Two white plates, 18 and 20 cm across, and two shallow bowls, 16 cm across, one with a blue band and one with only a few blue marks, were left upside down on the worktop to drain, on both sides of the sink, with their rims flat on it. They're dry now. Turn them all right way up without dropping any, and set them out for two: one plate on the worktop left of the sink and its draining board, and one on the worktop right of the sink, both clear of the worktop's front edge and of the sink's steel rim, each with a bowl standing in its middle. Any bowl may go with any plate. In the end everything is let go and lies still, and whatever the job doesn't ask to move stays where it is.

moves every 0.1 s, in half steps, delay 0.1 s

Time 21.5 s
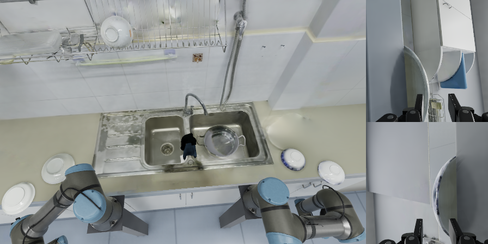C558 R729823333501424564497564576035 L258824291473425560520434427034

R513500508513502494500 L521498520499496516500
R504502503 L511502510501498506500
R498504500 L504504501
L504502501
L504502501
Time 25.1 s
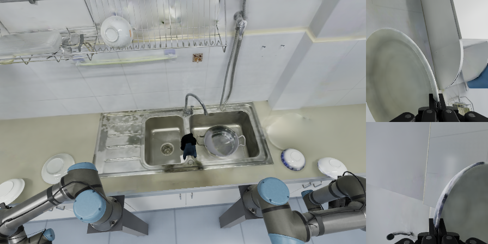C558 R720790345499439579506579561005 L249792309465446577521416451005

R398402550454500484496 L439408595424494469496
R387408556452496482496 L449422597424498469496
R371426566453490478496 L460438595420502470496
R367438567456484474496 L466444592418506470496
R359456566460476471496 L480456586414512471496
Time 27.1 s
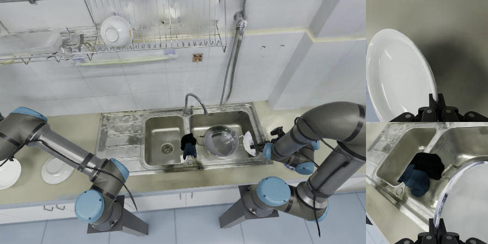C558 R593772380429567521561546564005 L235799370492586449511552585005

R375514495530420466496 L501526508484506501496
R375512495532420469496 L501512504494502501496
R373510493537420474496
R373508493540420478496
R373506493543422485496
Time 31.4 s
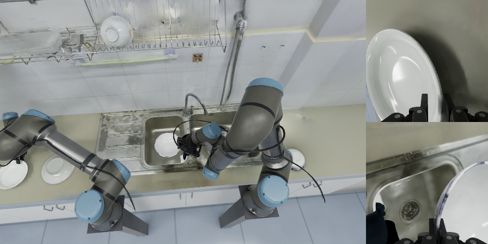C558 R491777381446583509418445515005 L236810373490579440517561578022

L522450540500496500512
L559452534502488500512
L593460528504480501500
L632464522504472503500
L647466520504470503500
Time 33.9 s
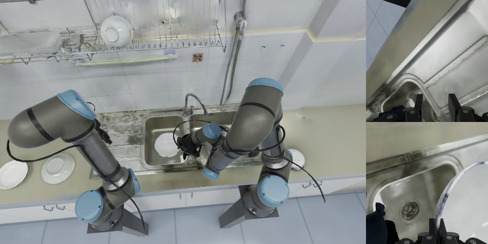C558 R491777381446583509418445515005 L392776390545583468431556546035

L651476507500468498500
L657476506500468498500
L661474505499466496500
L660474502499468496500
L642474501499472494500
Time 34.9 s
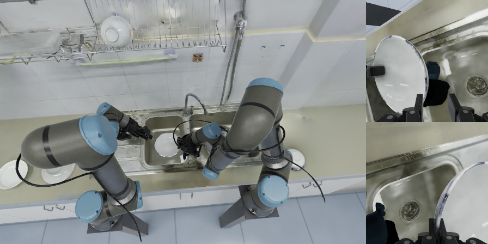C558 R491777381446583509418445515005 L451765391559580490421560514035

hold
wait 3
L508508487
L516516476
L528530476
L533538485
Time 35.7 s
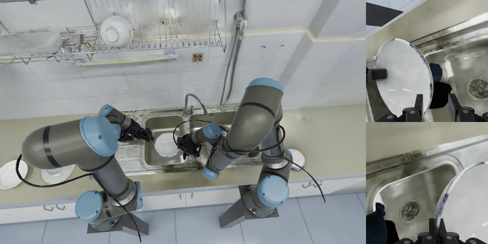C558 R491777381446583509418445515005 L453768388559580490421560514035

L534542489
L530540491
L523532494
L519526497
L512514498500500500466
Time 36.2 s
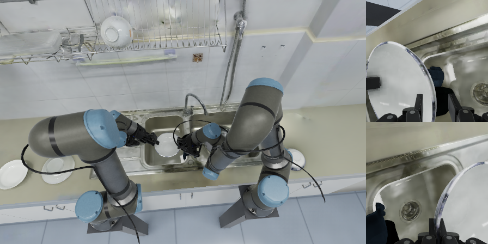C558 R491777381446583509418445515005 L459776387559580490421560514035

L509508497500500500466
L502502498500500500467
L502500498500500500483
L498502500500500500495
L498502500500500500495
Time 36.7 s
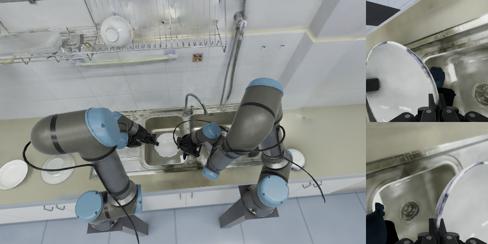C558 R491777381445583509418445515005 L461777386559580490421560514006

R504500501500500498526 L498500500500500500495
R504500499500500498526
R512488498500500498526
R517476495500500500512
R534446493
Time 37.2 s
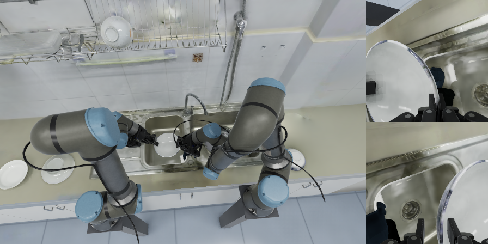C558 R492775381446584509418445514031 L460777386559580490421560514005

R546428491500500502500
R555420489500500514500
R553428489500500524500
R548476492503500529500 L482502499500496500496
R543518495506500525500 L462504500500494502495
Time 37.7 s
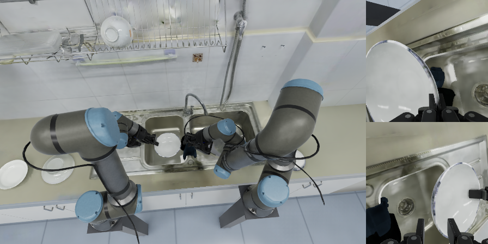C558 R503760379437577510424437514031 L460777386559580490421560514005

R525552496506500513500 L419508497498486502496
R507550497 L389510496497482504496
R496530499 L357512492497474504496
R498514500 L347512493499474506496
L342512488499472506495
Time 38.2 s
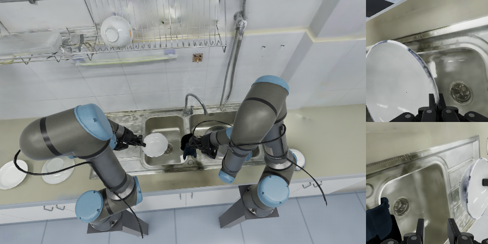C558 R506767379431571512430430512031 L437779385558581497419558502005

L342512488499472506496
L341510483497472504496
L339510483497472504496
L339508479497472504496
L339508479499472504496
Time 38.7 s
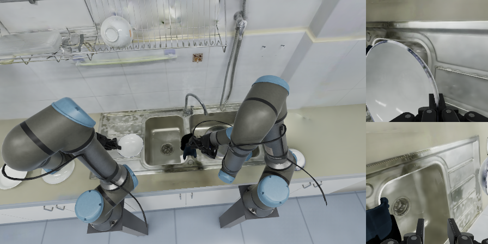C558 R506767379431572512430430512031 L397781381554584510418554480005

L340508475499472504496
L340508475499474504496
L348508473498474502496
L352506473500476502496
L351506469500476502495
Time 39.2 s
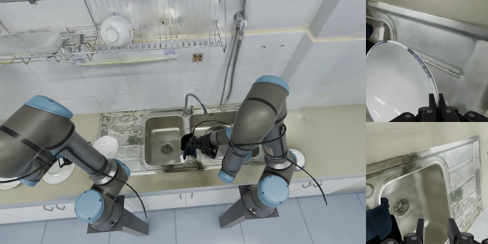C558 R506767379431572512429430512031 L361783376548585520423552463005

L345506468500476502496
L344508466498474500496
L344508466500474500496
L342510461500476502495
L342510461500476502496
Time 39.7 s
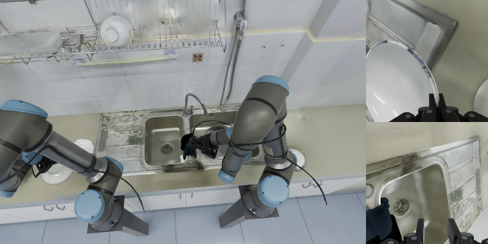C558 R506767379431572512429430512031 L328784368543586528430551450005

L344510462500476500495
L344510460500476500496
L344512460500476500496
L345512458500476500496
L345514458500478500496
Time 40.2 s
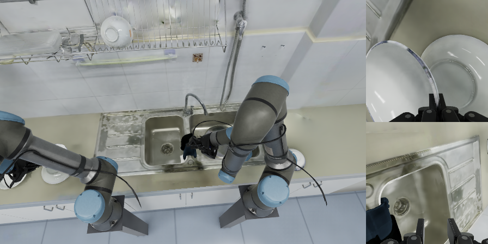C558 R506767379431572512429430512031 L291786359536586536441550437005

L345516456500478500496
L347520456498478502496
L347522456498476502496
L347526456498478502496
L347528456500478500496
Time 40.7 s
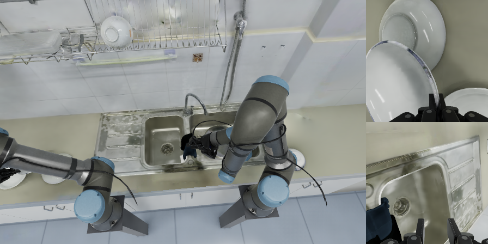C558 R506767379431572512429430512031 L255790349528587540452549427005

L363530459500480502496
L376530463500482502496
L415526474498486502496
L440518482500490500496
L477510494
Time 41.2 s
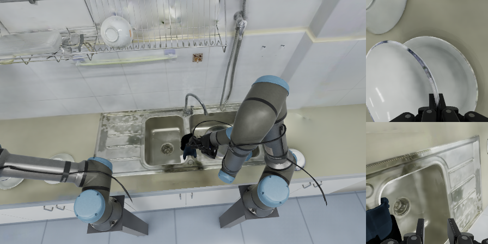C558 R506767379431572512429430512031 L228796340520588543462547420005

L488506498
hold
hold
hold
hold
hold
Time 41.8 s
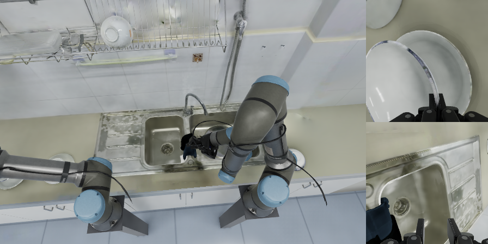C558 R506767379431572512429430512031 L225797340520588543464548420005

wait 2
L500516498
L501532496502500498496
L503546494
L503548492503498496496
L501540494
L501534496
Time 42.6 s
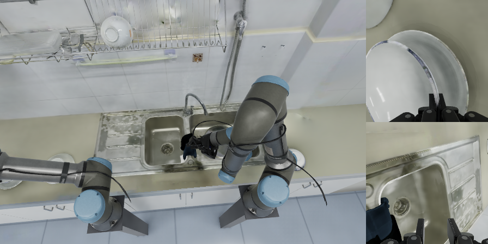C558 R506767379431572512429430512031 L226805339521587545465549421005

L498518498502500500515
L500510498500500500515
L500502498500500500515
hold
hold
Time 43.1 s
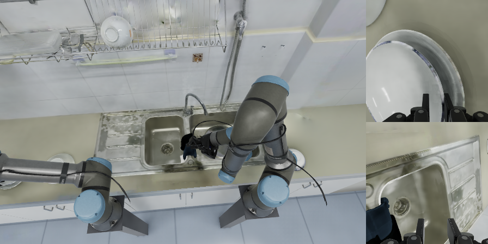C558 R506767379431572512429430512031 L226808339521587545465550421019

hold
L497486491
L494472485
L494444477495506503540
L492424472490512509540
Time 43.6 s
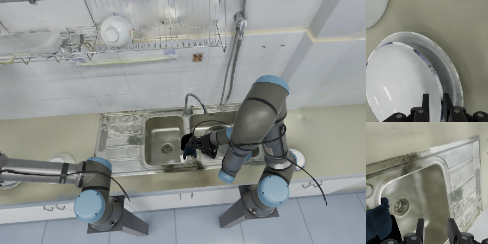C558 R506767379431572512429430512031 L226805338522587545465550421020

L526424504481530515540
L558438540475542518528
L590462578475550516515
L597476587477546514500
L604494596480546511500
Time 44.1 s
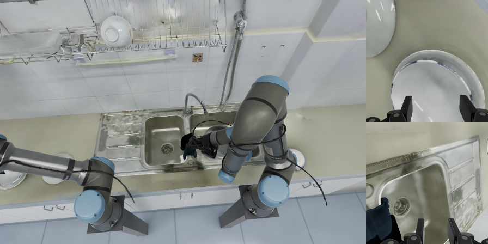C558 R506767379431572512429430512031 L236793344521595525439533428061

L603498598480544511500
L607506601482546511500
L612508606482546513500
L611512602482546513500
L607512597482544511500
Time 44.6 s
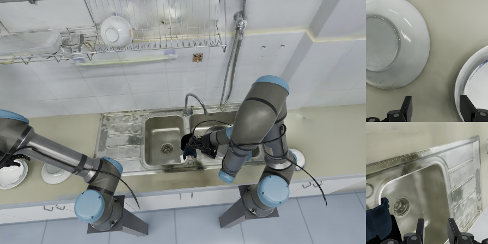C558 R506767379431572512429430512031 L262794368517598502414516451061

L605522590484542512500
L605528588486542512500
L595542577488538512500
L586548565488534510500
L562544541491524507500
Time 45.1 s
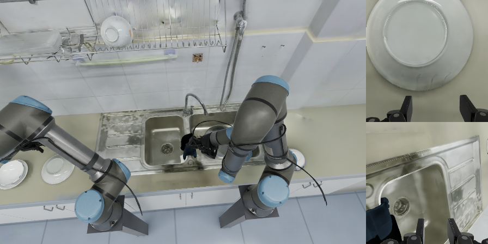C558 R506767379431572512429430512031 L285801388506599487402503481061

L542530525493516505500
L517514509498506502500
L508506503
hold
hold
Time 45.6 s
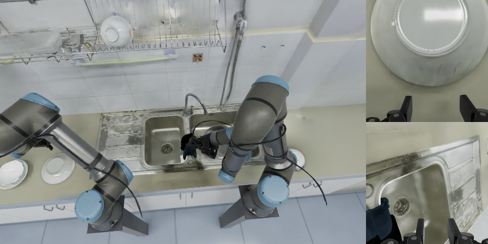C558 R506767379431572512429430512031 L292806393502598483401500490061

hold
L503516505500502500500
L510532512500504500500
L510552516
L508558515500504500500
L503550496
L503536482
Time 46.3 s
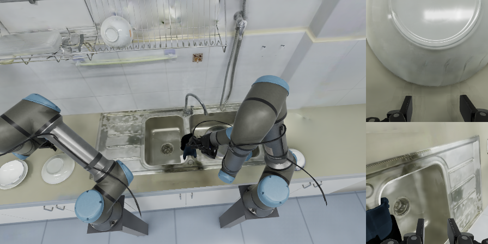C558 R506767379431572512429430512031 L294816395502598483400501492061

L502516466
L503506460
L503496448494500501500
L502494440492500501500
L504494430488500500500
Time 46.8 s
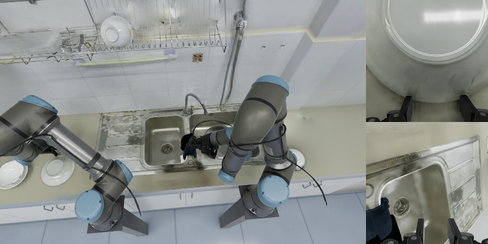C558 R506767379431572512429430512031 L295819386502598481400501492061

L504494426486500500500
L502492427486500500500
L504494430486500500500
L504494428488500500500
L504494426486500500500
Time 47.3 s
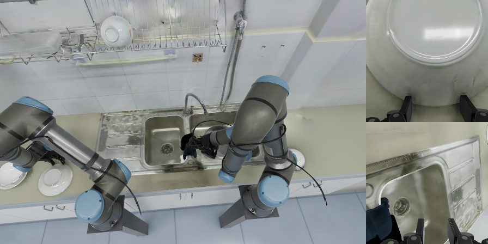C558 R506767379431572512429430512031 L296818368503595469400500492061

L502494427486500500500
L503494432486500500500
L504494442490500500500
L502494452492500501500
L498496473
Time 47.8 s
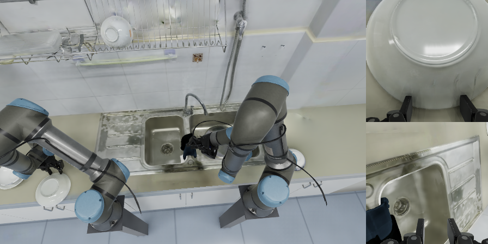C558 R506767379431572512429430512031 L297817353503592460400500492061

L498496489
L498496500
hold
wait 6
L500500488
L500498476
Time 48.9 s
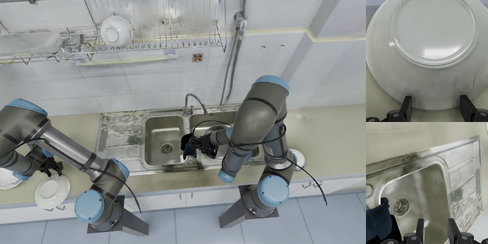C558 R506767379431572512429430512031 L297817351503591459400500492061

L499498467
L499496467
L500486478
L500472490
L490456496508500499473
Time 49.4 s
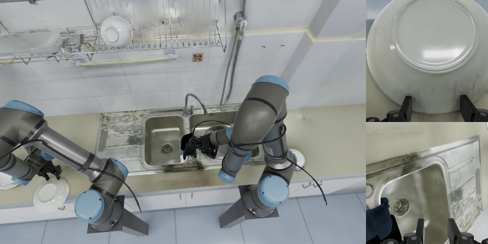C558 R506767379431572512429430512031 L297815345503591459400500492061

L483446493518500501473
L453444476546502504474
L429446462565506509490
L406454444582508518500
L401460439585510524500
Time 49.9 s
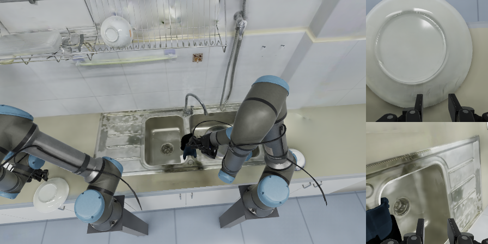C558 R506767379431572512429430512031 L287803340499599490400498494034

L402472433582508530500
L406478434578508533500
L417492429574504541500
L419498426575502547500
L431510426572496555500
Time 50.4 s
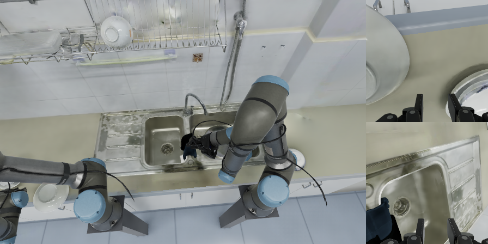C558 R506767379431572512429430512031 L265797325474582552404474492034

L437514427569492558500
L457520432561488561500
L466520434555486562500
L490526436552486565500
L505532434553486572500
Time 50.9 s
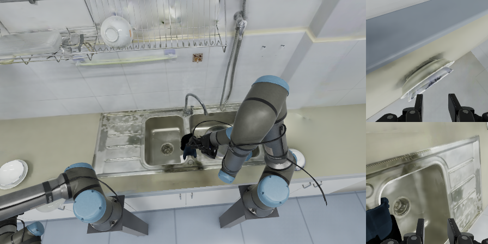C558 R506767379431572512429430512031 L254801308442526577426442464034

L539548434548490577500
L565564438544496578500
L600578450536506577500
L609580457530508576500
L632572477522514575500
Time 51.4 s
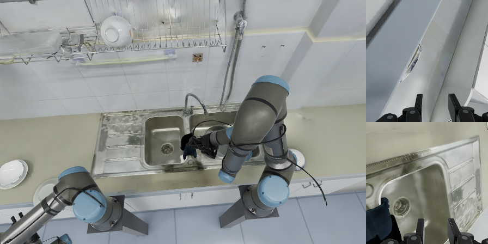C558 R506767379431572512429430512031 L268815293447457573474427437034

L646564490519516578500
L643542506517520570500
L627524515514518561500
L590504519509514542500
L566500517507510532500
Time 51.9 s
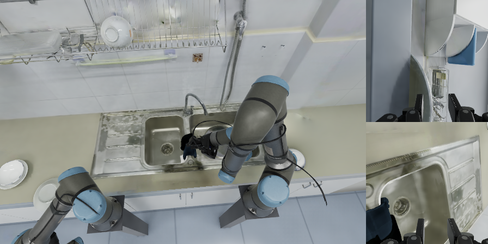C558 R506767379431572512429430512031 L295823293484431570502428430034

L531498509504506513500
L515502507501502504500
hold
hold
hold
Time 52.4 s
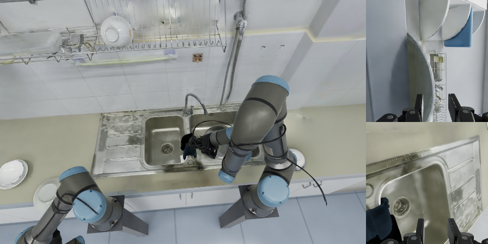C558 R506767379431572512429430512031 L301823294493428569507430429034

hold
L501492508
L499484516
L497472528
L497468532
L497466532
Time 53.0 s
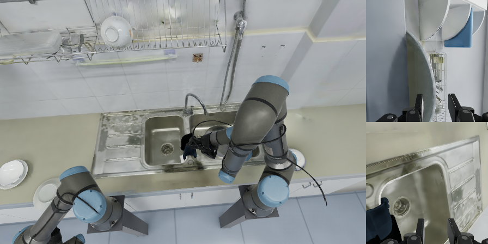C558 R506767379431572512429430512031 L302820298493428569506430428034

L497468530
L496474522
L497482518
L497490508500500502466
L499494506500502502466
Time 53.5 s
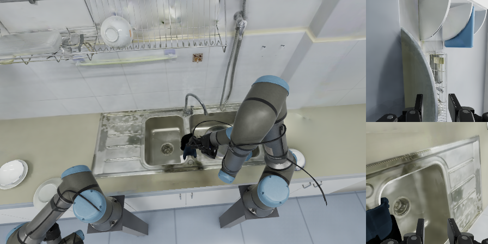C558 R506767379431572512429430512031 L301814303493428569507430428034

L498498502500502500467
L500498500500500500483
L498498500500500500495
L498498500500500500495
L498500500500500500495
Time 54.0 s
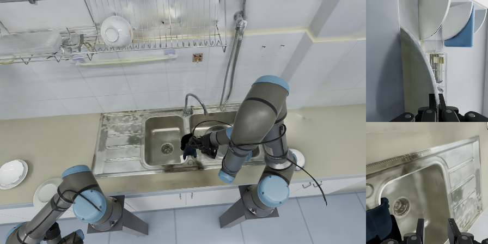C558 R506767379431572512429430512031 L301814304493428569506431428005

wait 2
L500484500
L498466502498500500495
L493440517486492498495
L487426532477486494495
L478404561463476490495
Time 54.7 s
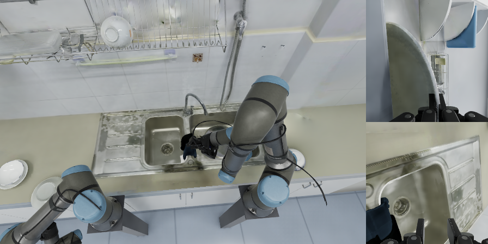C558 R506767379431572512429430512031 L300805307489434574508425434005

L472394583456472485495
L470390607450470482495
L471396615451470480495
L477406628449474477495
L480412631447476475495
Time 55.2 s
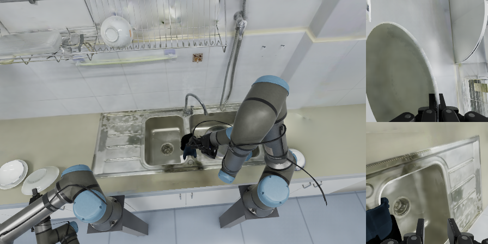C558 R506767379431572512429430512031 L293781330463469587507405469005

L494426633444480470495
L505434631444484468495
L527446628441484462495
L547452630438486457495
L578464614439482453495
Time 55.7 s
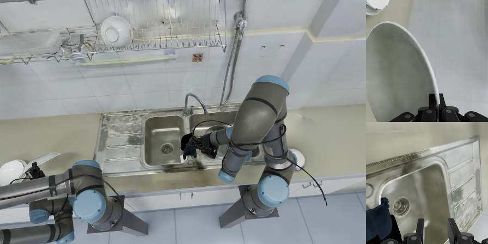C558 R506767379431572512429430512031 L296767361449523583480403514005

L598474604441484454495
L627490580445482452495
L641494568449482453495
L650506547457480454495
L646508539463482457495
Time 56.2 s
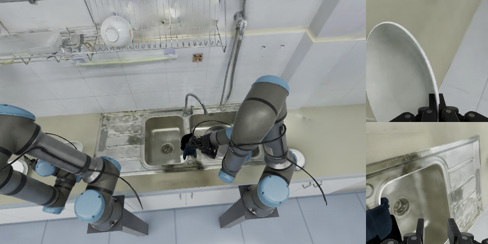C558 R506767379431572512429430512031 L321764378457569558445429544005

L650520527467482456495
L654522524467482456495
L661528519467482454495
L659526517469482456495
L660526513471484457495
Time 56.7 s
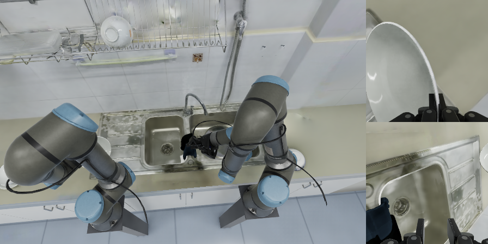C558 R506767379431572512429430512031 L357769384481594530419468549005

L661526509473484457495
L655524508475486457495
L651520509477486458495
L655518510477486458495
L661518509477486456495
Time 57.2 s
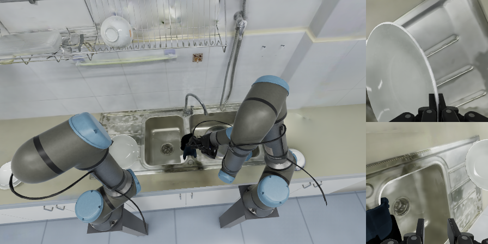C558 R506767379431572512429430512031 L396775386515599507409512540005

L667516510475486453495
L665514509476484451495
L666510512476484451495
L664510511476484451495
L646506512479488456495
